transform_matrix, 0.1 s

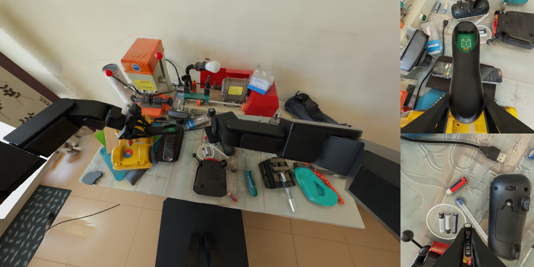R 480 -46 76, 11 8 -99, 29 -96 -4, 9. L 472 226 159, 7 -69 -72, -99 -11 0, 41. Base. Camera 216 25 594, 49 -1 -87, 0 -100 1
right matrix: 0.950 0.293 0.109 0.480 0.286 -0.955 0.080 -0.046 0.128 -0.044 -0.991 0.076; gripper: 0.009
left matrix: 0.078 -0.994 0.073 0.472 -0.714 -0.107 -0.692 0.226 0.696 0.002 -0.718 0.159; gripper: 0.041
base: 0.000 0.000 0.000

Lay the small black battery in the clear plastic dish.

right matrix: 0.962 0.248 0.117 0.465 0.244 -0.969 0.046 -0.023 0.124 -0.015 -0.992 0.075; gripper: 0.003
left matrix: 0.077 -0.994 0.073 0.472 -0.714 -0.106 -0.692 0.226 0.696 0.001 -0.718 0.159; gripper: 0.031
base: 0.000 0.000 -0.001
